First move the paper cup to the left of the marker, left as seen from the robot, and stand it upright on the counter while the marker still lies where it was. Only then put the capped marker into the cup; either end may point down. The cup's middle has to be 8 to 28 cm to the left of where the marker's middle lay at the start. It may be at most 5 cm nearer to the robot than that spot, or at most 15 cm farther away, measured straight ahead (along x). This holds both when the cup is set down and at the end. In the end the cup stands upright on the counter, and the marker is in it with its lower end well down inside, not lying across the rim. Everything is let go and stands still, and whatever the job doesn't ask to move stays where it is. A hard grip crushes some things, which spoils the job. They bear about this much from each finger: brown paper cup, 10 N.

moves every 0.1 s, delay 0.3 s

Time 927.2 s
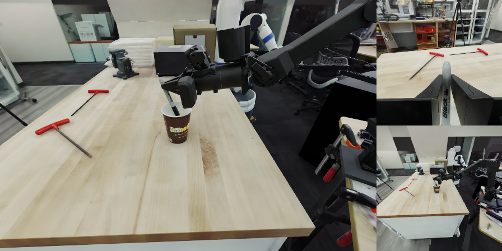C534 R481541357403519517518501598008

R500508500
R500506500
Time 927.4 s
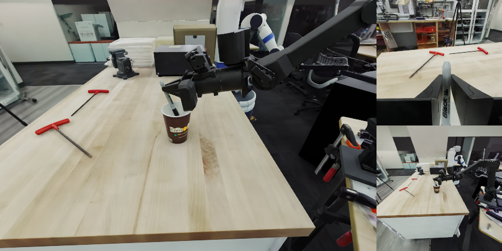C534 R481543357403519517518501598008

R500506500
R501506500
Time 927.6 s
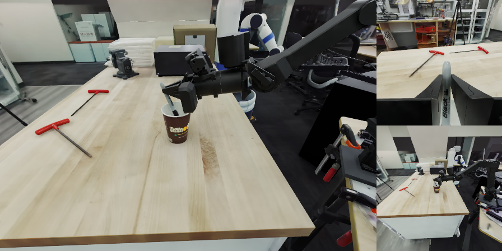C534 R481544357403519517518501598008

R501504500
R500505500
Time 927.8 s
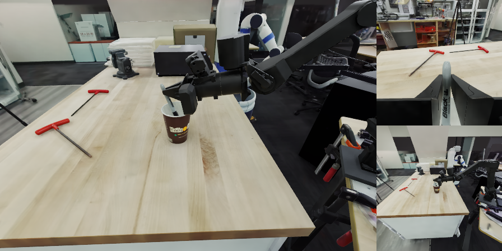C534 R482545357403519517518501598008

R500504499
R500506500
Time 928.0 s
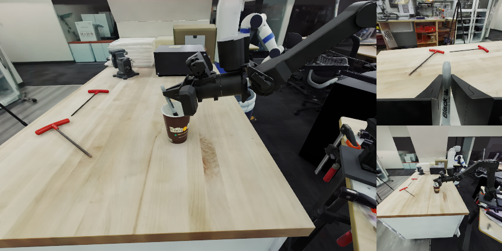C534 R482546357403519517518501598008

R500505499
R500505499
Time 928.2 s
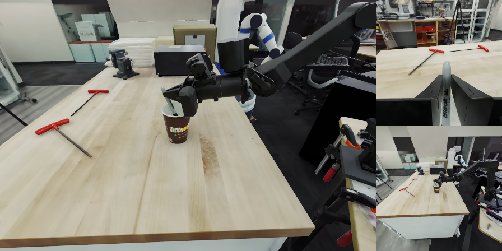C534 R482547357403519517518501598008

R500505499
R500506499
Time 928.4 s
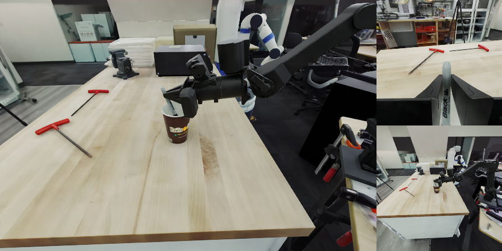C534 R482547357403519517518501598008

R500505499
R500504499
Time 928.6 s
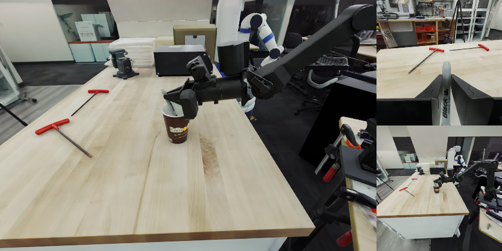C534 R482548357403519517518501598008

R500502500
hold
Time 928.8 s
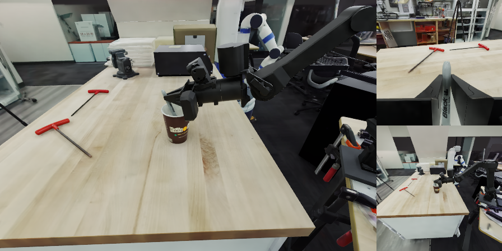C534 R482549357403519517518501598008

hold
R500502500
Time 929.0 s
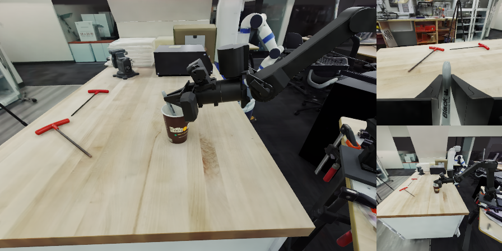C534 R482550357403519517518501598008

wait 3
R500500500500500500538
R500501500500500500538
R500500500500500500531
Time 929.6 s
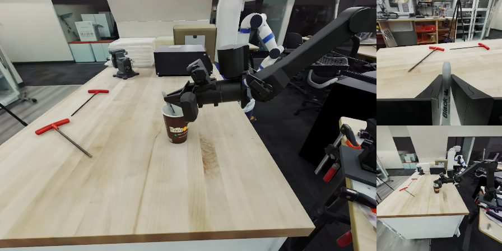C534 R482550357403519517518501598008

R500500499500500500510
hold
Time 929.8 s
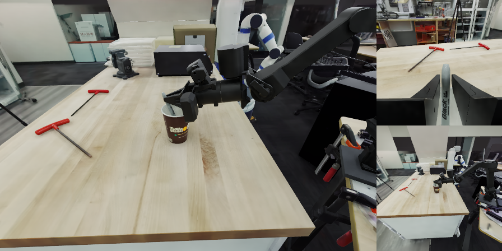C534 R482550357403519517518501598014

hold
hold
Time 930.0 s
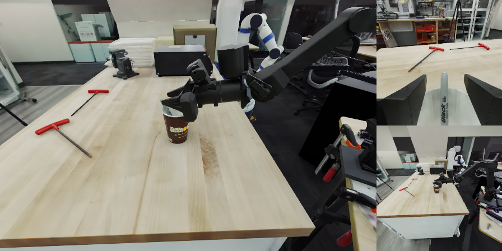C534 R482550357403519517518501598048

hold
R503495500500500500540
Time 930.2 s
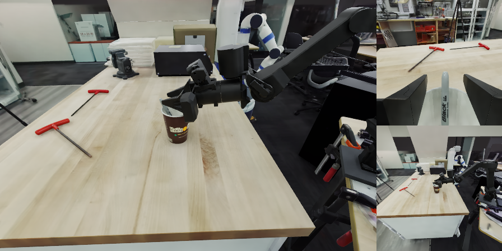C534 R482550357403519517518501598046

R505488499500500501540
R507486500501500500527
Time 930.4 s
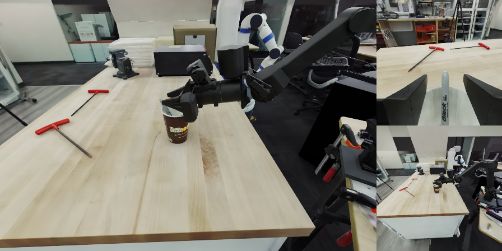C534 R482550357403519517518501598046

R507487499500500500505
R505490499
